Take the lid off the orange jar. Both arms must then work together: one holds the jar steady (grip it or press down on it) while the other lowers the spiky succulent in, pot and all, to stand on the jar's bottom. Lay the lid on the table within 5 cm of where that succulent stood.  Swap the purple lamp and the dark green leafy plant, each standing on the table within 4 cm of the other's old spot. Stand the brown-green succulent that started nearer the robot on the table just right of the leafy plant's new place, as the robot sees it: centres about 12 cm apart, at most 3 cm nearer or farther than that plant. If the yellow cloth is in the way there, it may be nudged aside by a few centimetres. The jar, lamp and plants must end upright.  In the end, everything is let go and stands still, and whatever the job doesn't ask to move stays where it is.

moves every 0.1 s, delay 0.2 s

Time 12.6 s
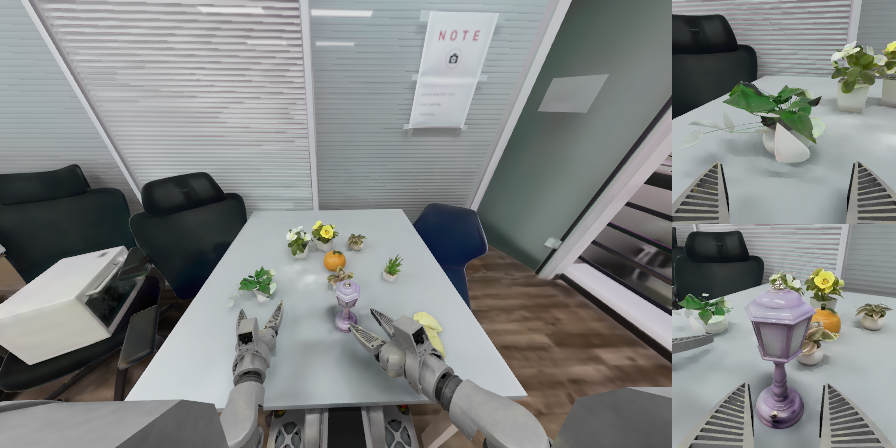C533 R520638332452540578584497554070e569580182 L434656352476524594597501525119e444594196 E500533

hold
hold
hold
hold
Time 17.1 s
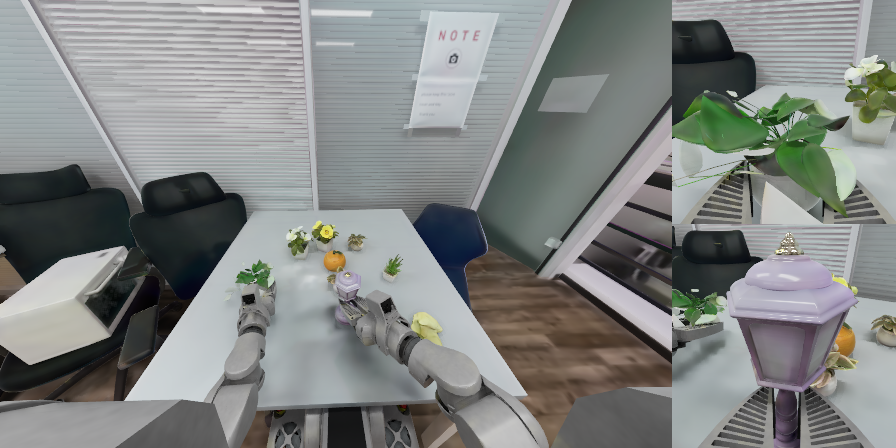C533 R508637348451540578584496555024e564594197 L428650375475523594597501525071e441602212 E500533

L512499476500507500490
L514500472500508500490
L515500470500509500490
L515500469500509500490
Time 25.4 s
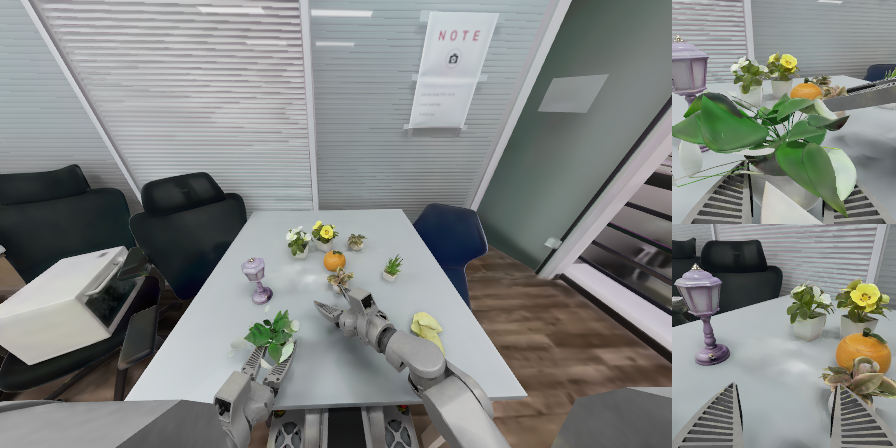C533 R497641355445534577580496559093e562599207 L460649321522523595597502477071e427571177 E500533

R527511508500508500512
R527514507500508500507
R521511505500506500500
R514508503499503500500
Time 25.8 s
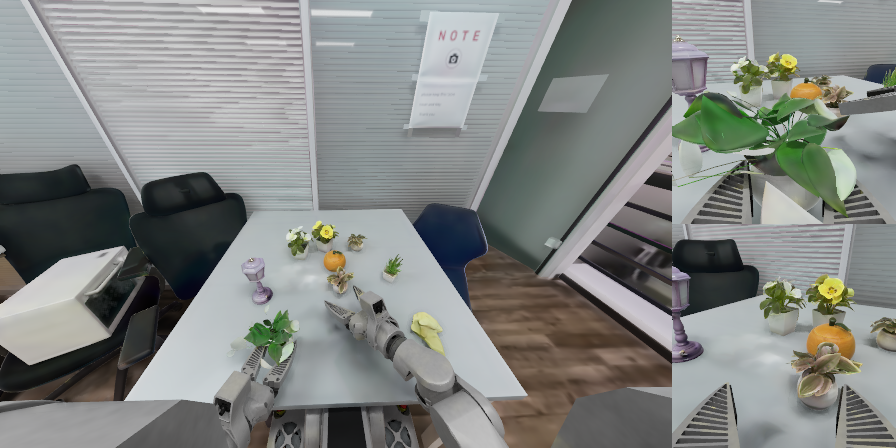C533 R507644357453533582586496551104e561597203 L460649321522523595597502477071e427571177 E500533

R508507505499502500506
R506508508500502499506
R506506510500502499500
R505504509500502500500
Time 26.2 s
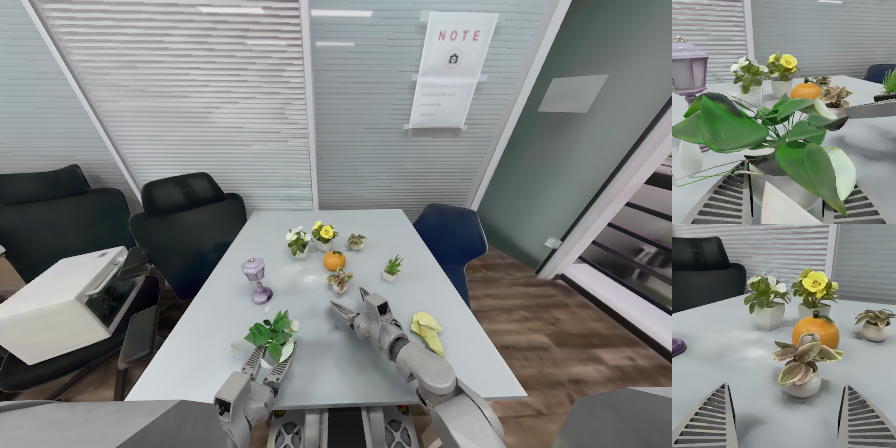C533 R511647359457533584588497547108e559598203 L460649321522523595597502477071e427571177 E500533

R505504507
R505504506
R505503506500502499500
R504503505
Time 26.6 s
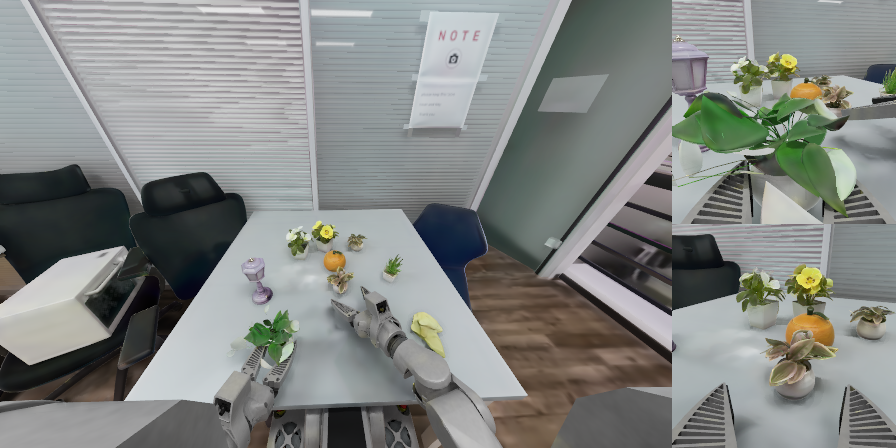C533 R512649362458533585589497545109e558599205 L460649321522523595597502477071e427571177 E500533

R503503505
R502503503
R501502501
R501502500
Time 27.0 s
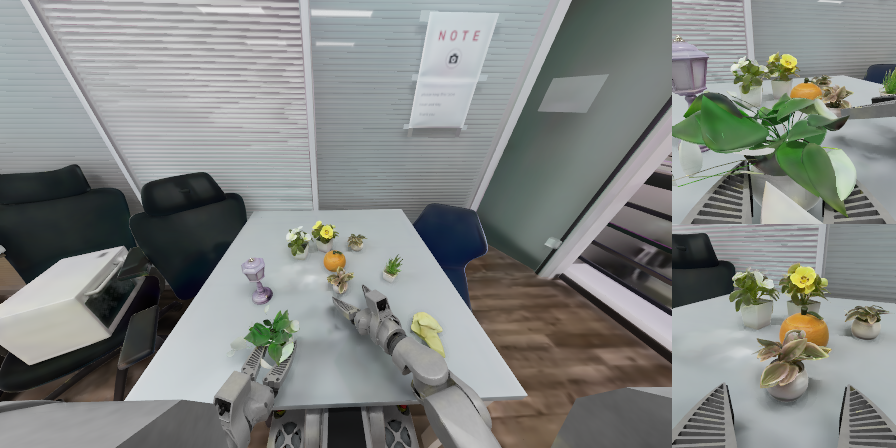C533 R513649364460533585590496543109e558599207 L460649321522523595597502477071e427571177 E500533

R501502500
R501502500
R501502500
R501501500
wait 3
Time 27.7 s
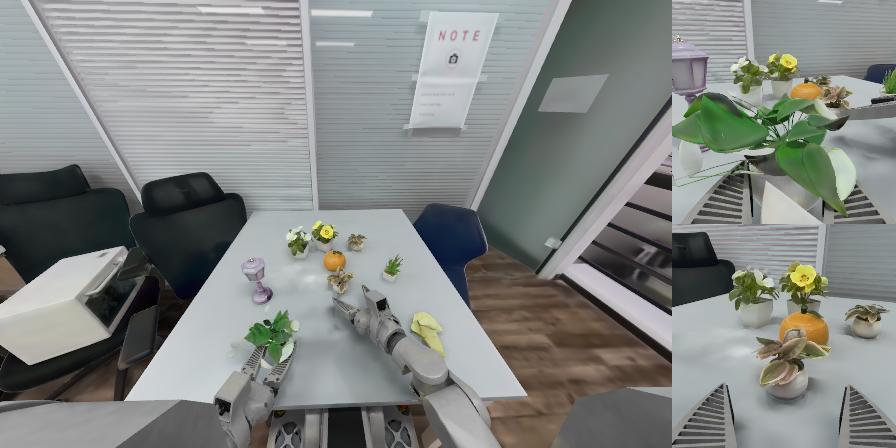C533 R513650364460534585590496543109e557600208 L460649321522523595597502477071e427571177 E500533

hold
R497504509501500500494
R492508518501501500494
R488509526500500500487
R484509529500500501491
R485509527500500501490
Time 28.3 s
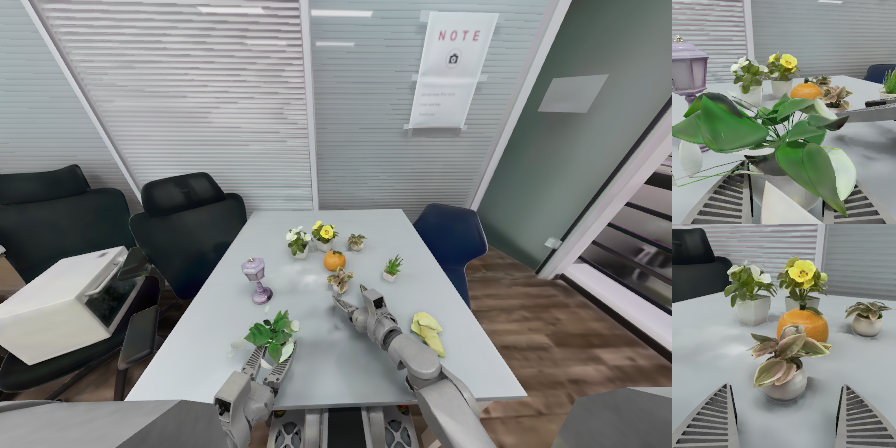C533 R512653368461534586590496543100e556601212 L460649321522523595597502477071e427571177 E500533

R487506523501500500494
R490503518501500500493
R491502514
R494501508501500500486
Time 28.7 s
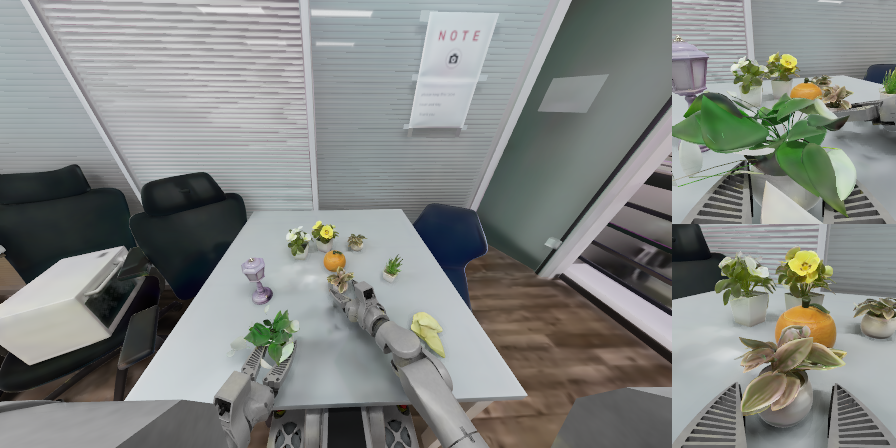C533 R507657378461534586590496543086e552604222 L460649321522523595597502477071e427571177 E500533

R496499503501499500486
R497499500500499500486
R497499499500500501486
R498500499500500501486
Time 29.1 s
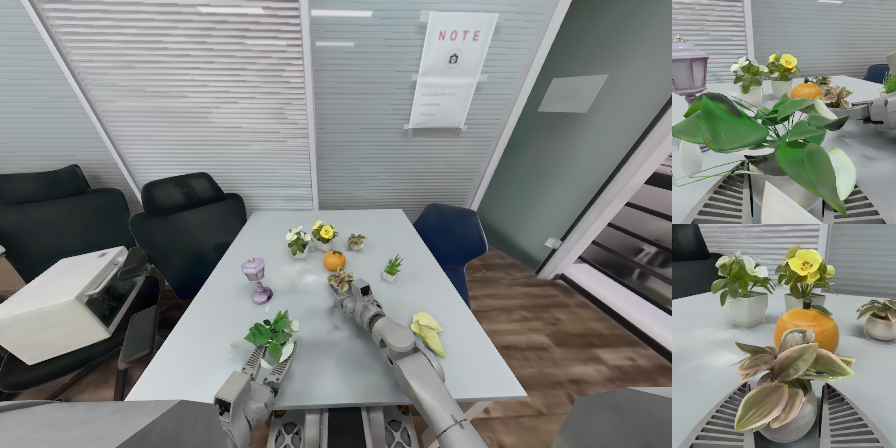C533 R506657381461534586590496543066e551605225 L460649321522523595597502477071e427571177 E500533

R498500499500500500486
R498500499500500500493
R498500499500500500493
R500493499500500500493
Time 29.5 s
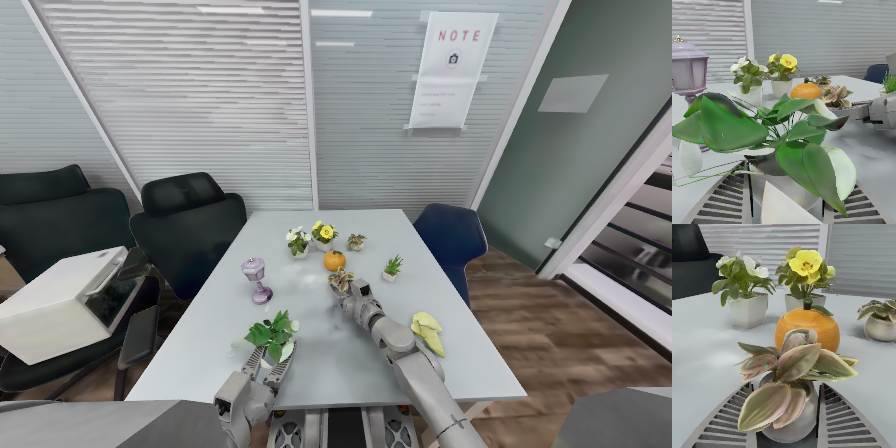C533 R506657381461533586590496543062e551605225 L460649321522523595597502477071e427571177 E500533

R500485499
R499480499
R499478499
R499486499
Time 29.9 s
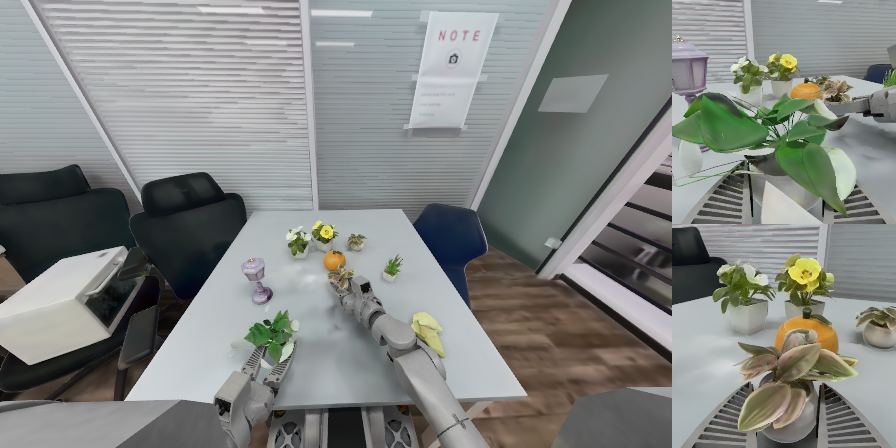C533 R506653381461533586590496543062e551605224 L460649321522523595597502477071e427571177 E500533

R499496498
R499501498
R499501499
hold
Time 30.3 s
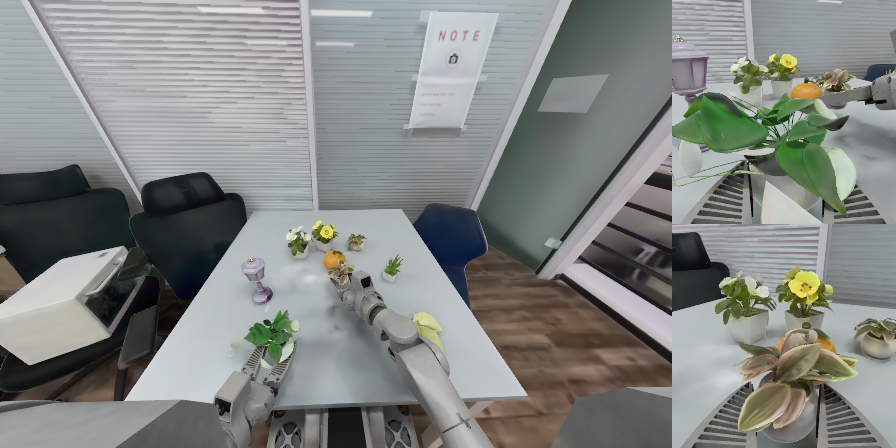C533 R506648381461533586590496543062e551604223 L460649321522523595597502477071e427571177 E500533

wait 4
R508500492 L512500505500502500490
R516500485500502500490 L524500511500505500490
R525500481500504500490 L531499515500508500490
R526499479500504500490 L533498517500509500490
R525500479500503500490 L532498516500508500490
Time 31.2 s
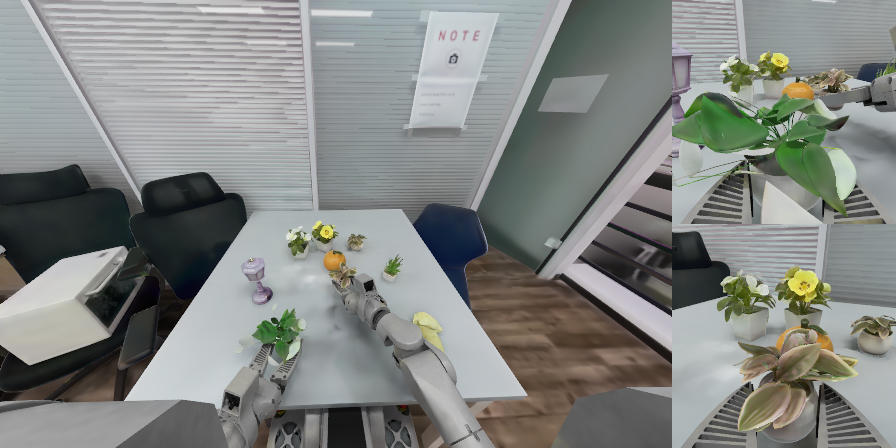C533 R508648377462533586591496542062e553603219 L466649324526523594596502473071e427573179 E500533

R526500479500503500490 L532497516501508500490
R527500478500503500490 L533497516501508500490
R525500478500503500490 L532498516501508501490
R525500477500503500490 L532498517501508501490
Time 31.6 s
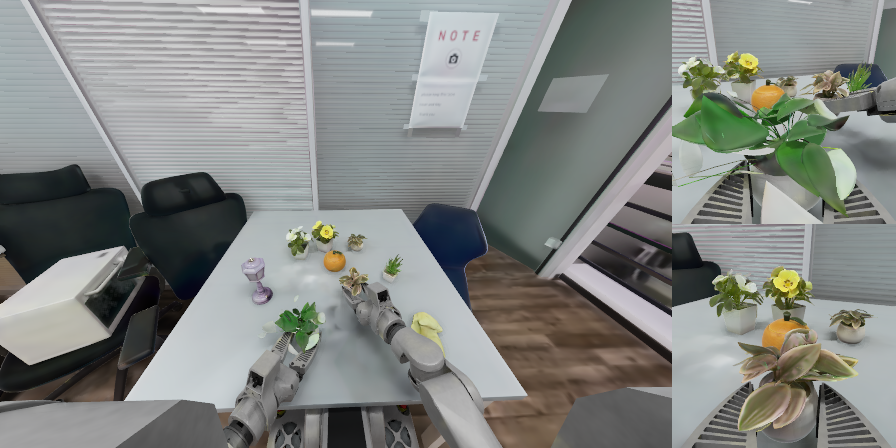C533 R518647369465533588592496538062e555600209 L480649329537524590592501462071e426579184 E500533

R526499477500504500490 L533497517501508500490
R526500478500504500490 L532497517500508500490
R526500478500503500490 L532499516500508501490
R527500478500503500490 L533498517501508501490
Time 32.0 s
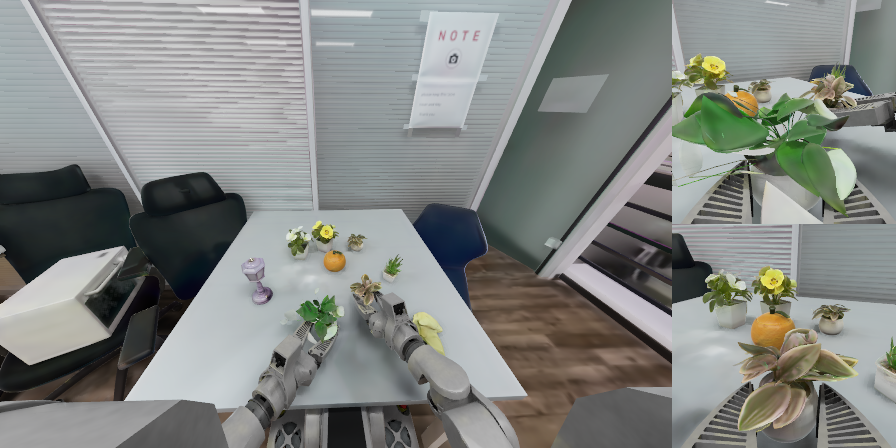C533 R528647360469533589594496534062e557595200 L493649336547523585587501451071e425586192 E500533

R525500478500503500490 L531498517501508500490
R520504482 L528502515501507500490
R516507486500502500490 L524505513501506501490
R513508489 L519507511500505501490
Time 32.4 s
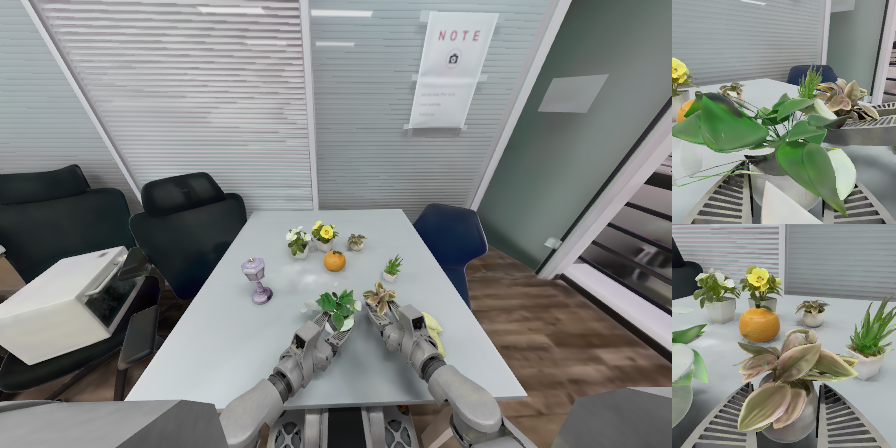C533 R537647351473533590595496530062e559590192 L506649341556523579581501442071e425592201 E500533

R510506494 L510504508
R506508498 L504507504
R504511500 L502511501
R504510501 L501510501
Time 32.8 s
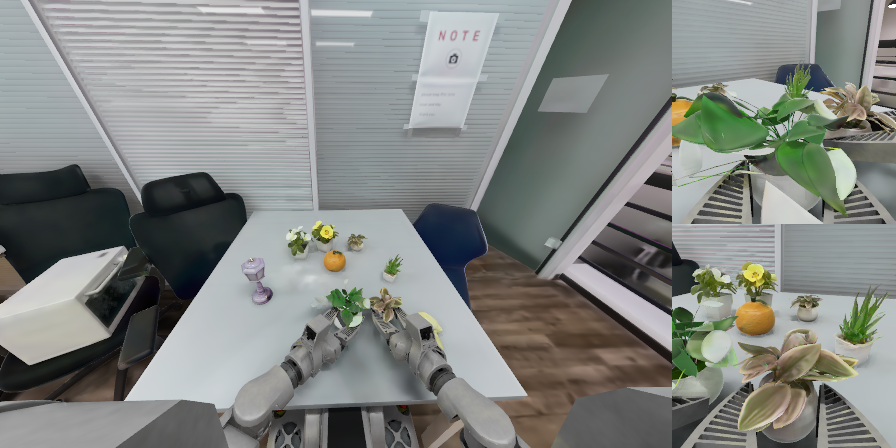C533 R540650348474533590596496529062e560588190 L512651345560523576578502438071e426596207 E500533

R504507503 L501507502
R503505503 L501506502
R503504503 L500505502
R503503503 L500504502
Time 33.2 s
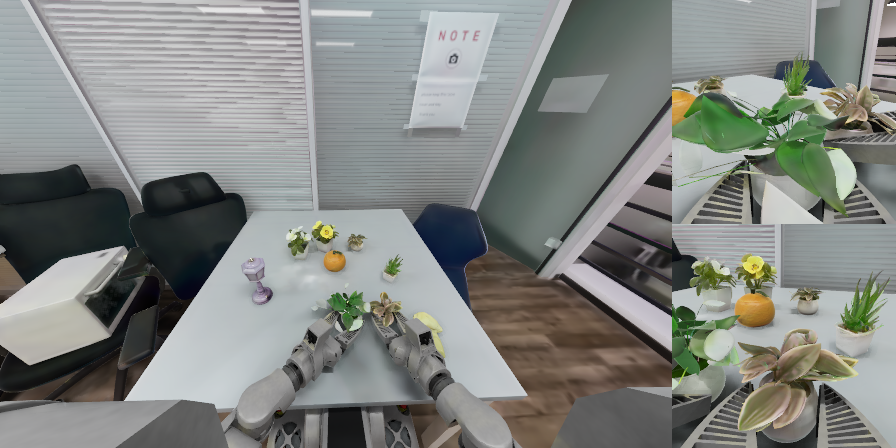C533 R541654347474534590595496529062e560589190 L513655345561524576578501437071e426597209 E500533

R503503502 L500504502
R503503502 L501504502
R503502503 L501503502
R502500503
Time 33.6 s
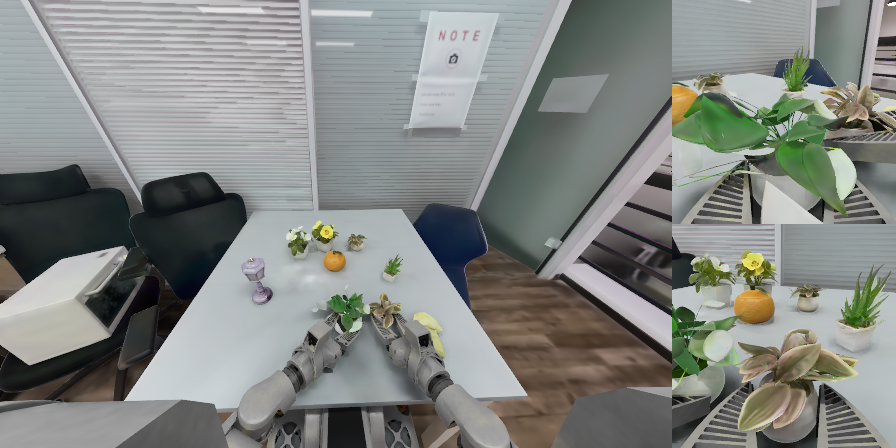C533 R541656347474534590595496530062e560589191 L513658345561524576578501437071e427597210 E500533

R502499503
R502498502
R502498502
R502498502
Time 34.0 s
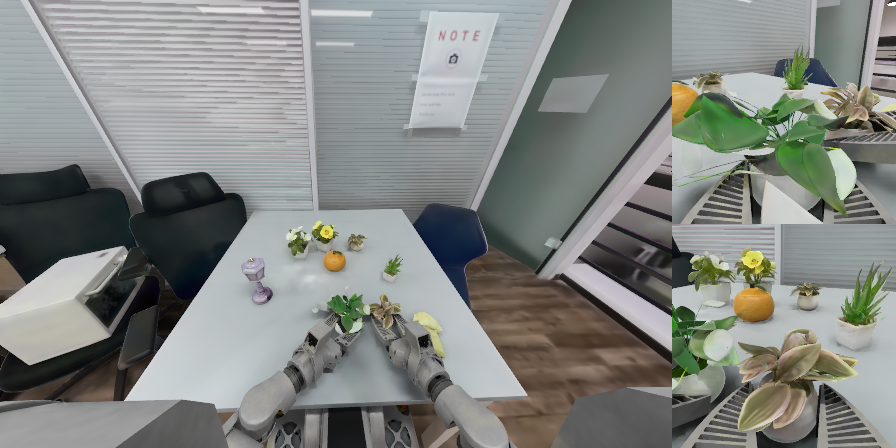C533 R541657347474534590595496529062e560590191 L513658345561524576578502437071e427598210 E500533

R502498502
R502499502
R501499501
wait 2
R501500500500501500514 L500500500500500500514
R501500500500501500508 L500500500500500500509
R499500500500500500505 L500500500500500500505
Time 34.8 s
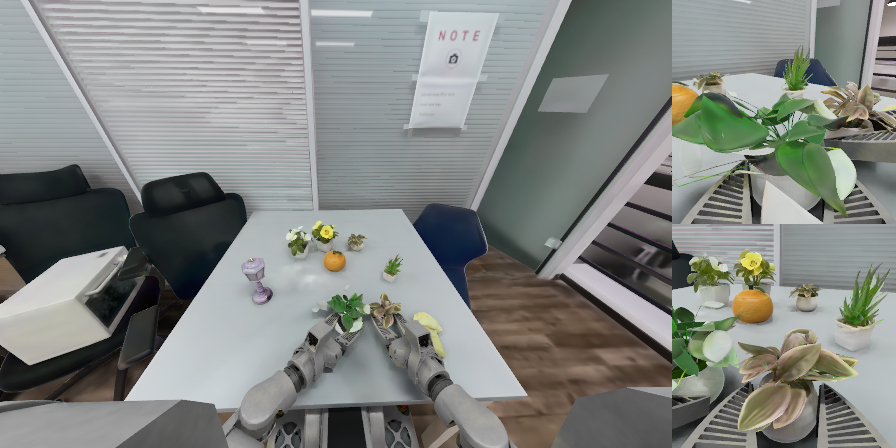C533 R541657348474533591596496529064e560590192 L513658345560524576578502437072e427598210 E500533

hold
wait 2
R501502491 L491502489
R504503483 L482504478
R507503477 L477503471
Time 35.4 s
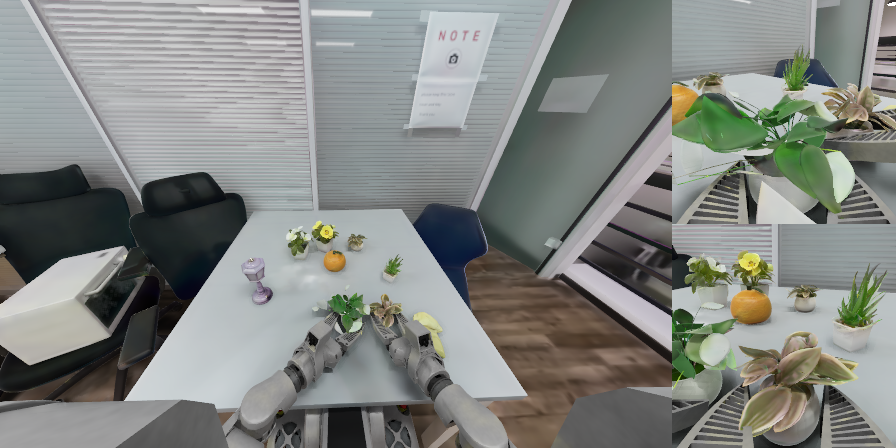C533 R542656348475533591596496528071e560589191 L512658345560523576578502438079e426597209 E500533

R510500475 L478500469
R509497475 L478498468
R507499483 L487499478
R508493481 L487492484
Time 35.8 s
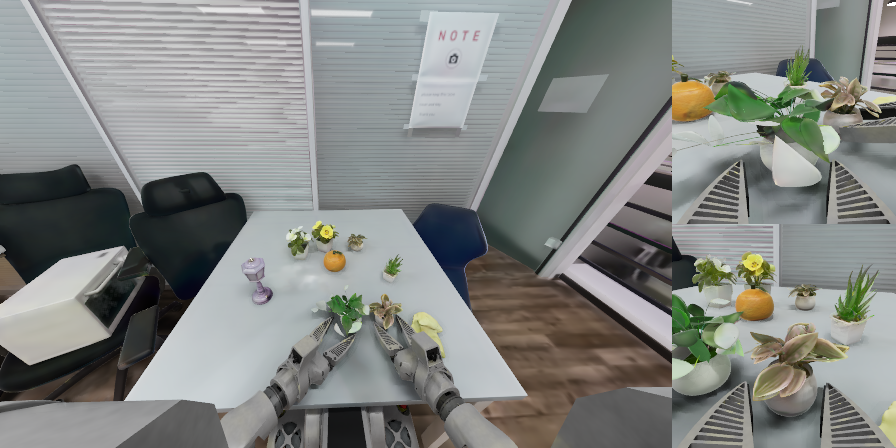C533 R543656339474533591596496528071e561585186 L503658335560523577578503438079e422592202 E500533

R511486474 L481482485498500500500
R511479476499501500500 L481468495495498503500
R511473483498501500500 L483458506493497504500
R512471495497502500509 L487454520493496504495
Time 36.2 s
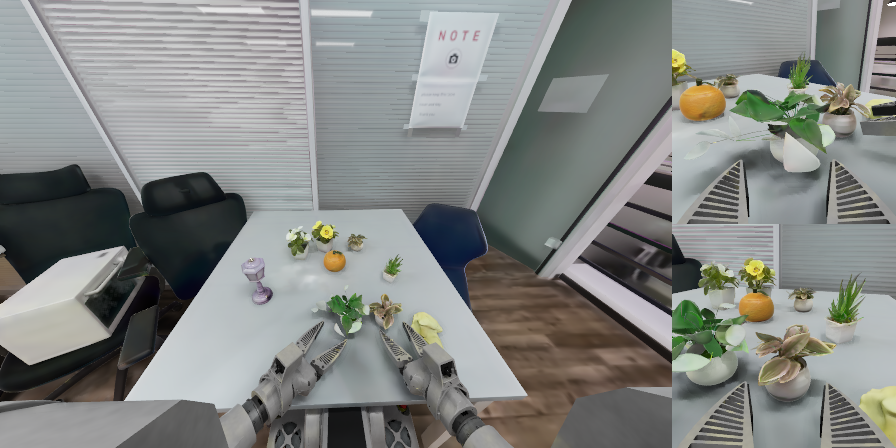C533 R546651331475533591596496528071e562578180 L496652330559525577579503438079e418585196 E500533

R511472504497502499509 L492458527493495505495
R510478512499502499510 L496467532494495504495
R510484517499502500506 L500475533496495502500
R510485521 L502478534496495502500
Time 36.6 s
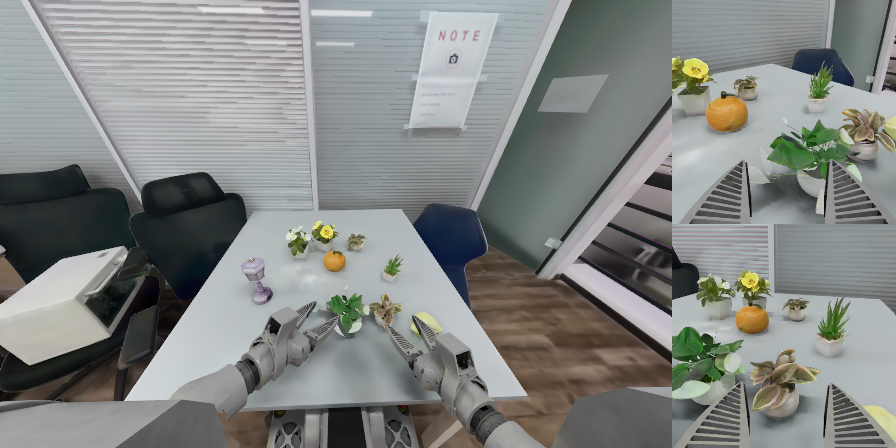C533 R549639331476535591596496527079e563572175 L490636338552537577582502443074e416583195 E500533

R507489515 L501485522498496501500
R506492516500501500505 L501488524499496501500
R507492521500502499505 L502493530497496502500
R509488526500502499500 L502489538497495503500
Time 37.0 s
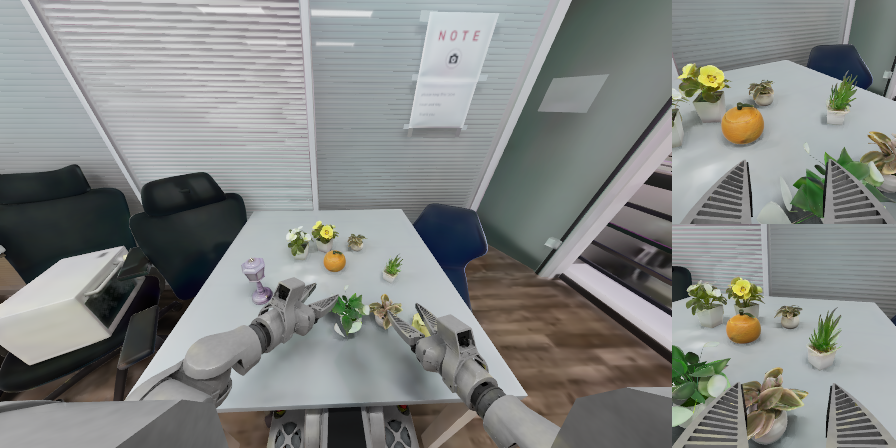C531 R550630341478536591597497524084e561571181 L489626352546542578586501448072e416588211 E500533

R507492517 L501490527499497502500
R507494518500503500505 L501492527499497501500
R507495522500504500505 L501499532497496502500
R506493527500504500500 L502497538497495502500
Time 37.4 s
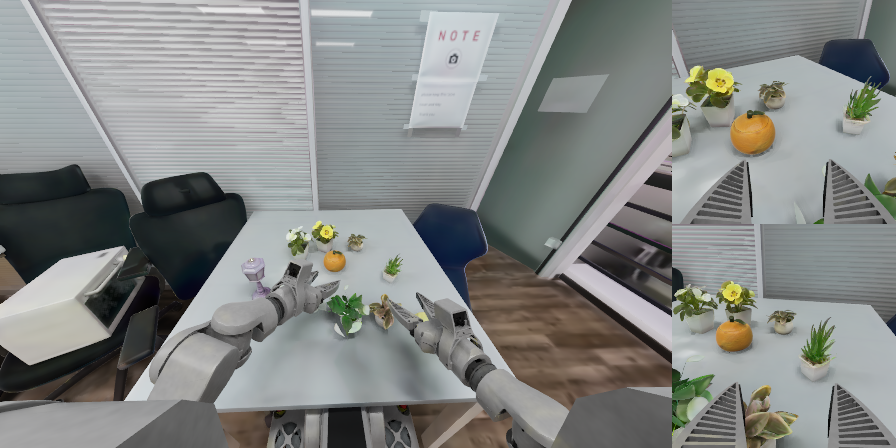C531 R553627348481537591597496522088e560577186 L490623364541547578588502453072e421596228 E500533

R504495518 L501496526498497501500
R505496519500503500505 L502497525498497500495
R506499523498504500505 L502501531497497501495
R507498527498505499500 L503500537496496502500
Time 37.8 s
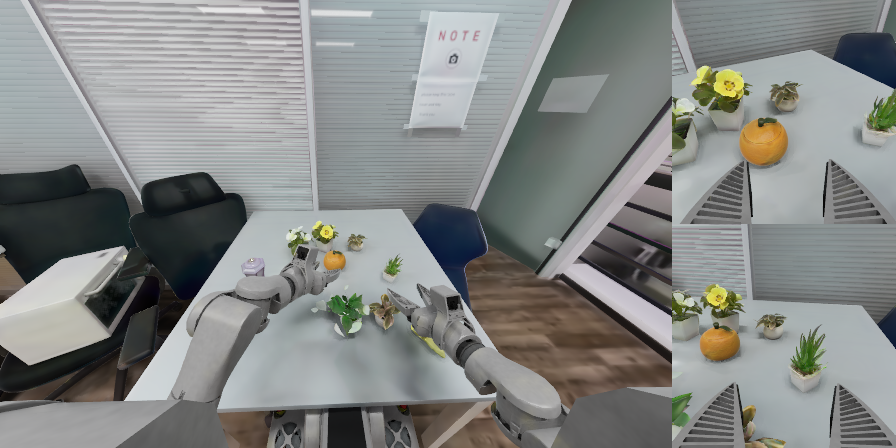C531 R555626356485537592598496518092e559584193 L491623375536551578590502457071e427600244 E500533

R504496519500503499500 L502498525498497501500
R504498519500503500500 L503497525498498500500
R505504522498505500500 L502502530497497501500
R505502524499505500500 L503501532497496502500
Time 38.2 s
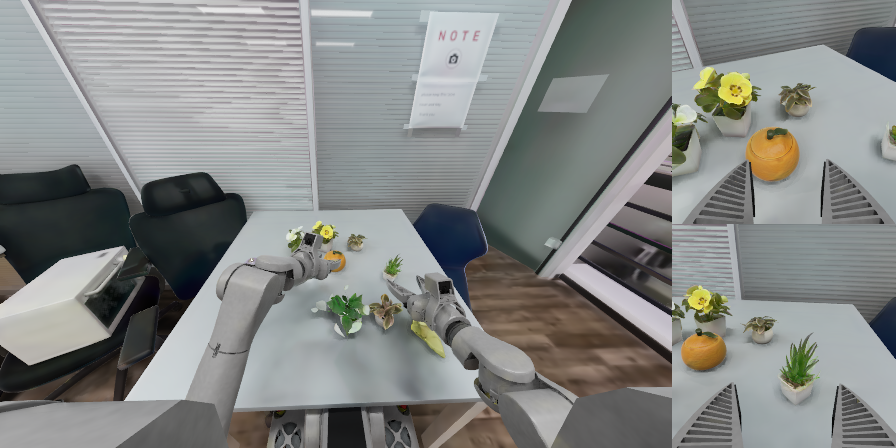C531 R556625364490539591599496513095e557590202 L492624387532555578592502461068e433601259 E500533

R504500519499503500500 L503500523498498501500
R503502514499502500505 L503500518497498500500
R502503512500502500505 L502501516497498501500e528498514
R502504510 L504501514497499500500e533497512
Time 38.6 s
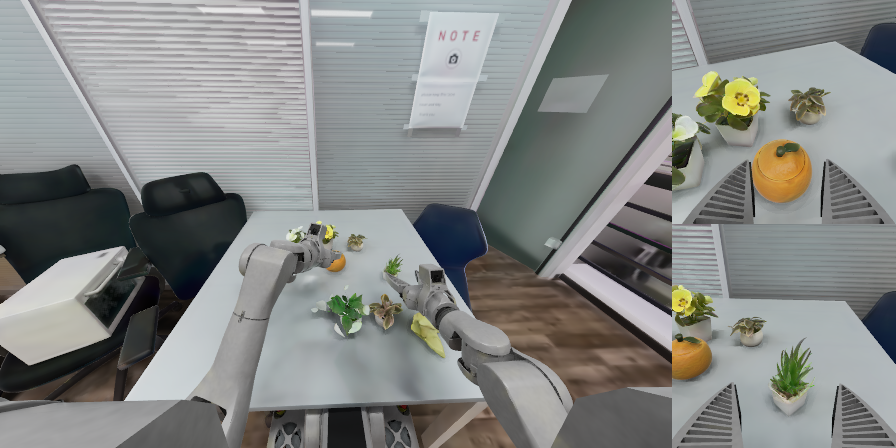C531 R558626372494541591600497508096e554595211 L492624398527557578594502465068e439599269 E500533

R502502508 L511501509497500499500
R502501507 L508501507
R502502506 L504501506
R502502505 L502501506499500500500
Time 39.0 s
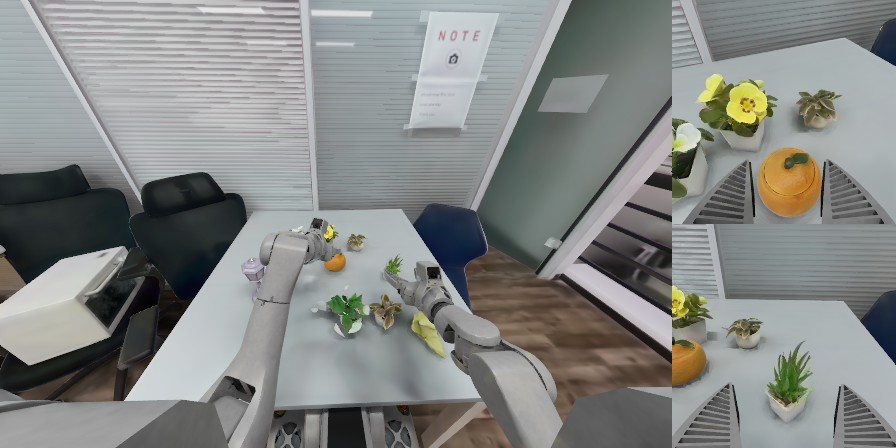C531 R558627376495541591600497507099e553596214 L492625403525559577594503467068e448598274 E500533

R502502504499501500500 L501500506
R502502503 L501501505
R501502504 L500501505499499499500
R501502503 L500501504
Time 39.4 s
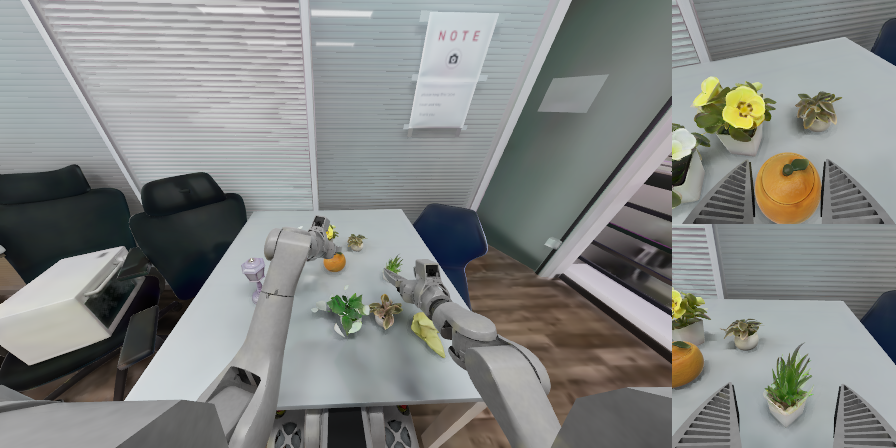C531 R558628377496541591600497506099e553597216 L493625405525560576594503467068e449597276 E500533

R501502501 L501500502
R501502500
R501502500
R501502500
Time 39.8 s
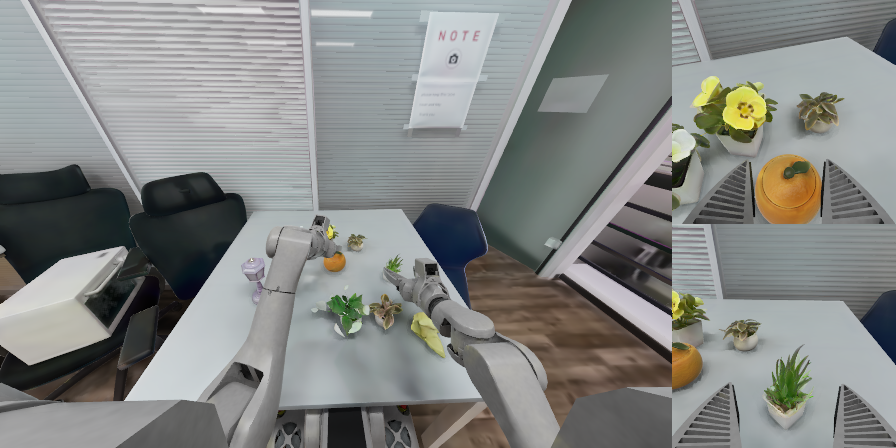C531 R558628378496541591600497506099e553598218 L493625407524560576595502468068e450597277 E500533

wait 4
R500505510500500499494 L502505503499500500493
R499510520500500500494 L503509506499500500493
R498511528500500500486 L505512509500500500486
R498511532501500500490 L505515511501500500486
R498508530501500500489 L505515509500500500486
